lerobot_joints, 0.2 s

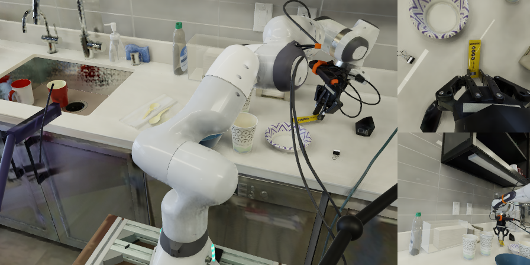R joints -17 55 -17 -56 23 93 22, 652 -266 26, -17 28 -95, 82 57 2, 30. Camera -589 -246 790, 76 27 -58, 33 -94 -1
{"j1.pos": -16.6, "j2.pos": 55.1, "j3.pos": -17.4, "j4.pos": -56.1, "j5.pos": 23.4, "j6.pos": 92.8, "j7.pos": 22.4, "grip.pos": 34}

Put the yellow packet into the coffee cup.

{"j1.pos": -8.0, "j2.pos": 36.4, "j3.pos": -21.3, "j4.pos": -80.3, "j5.pos": 19.1, "j6.pos": 102.4, "j7.pos": 23.9, "grip.pos": 0}
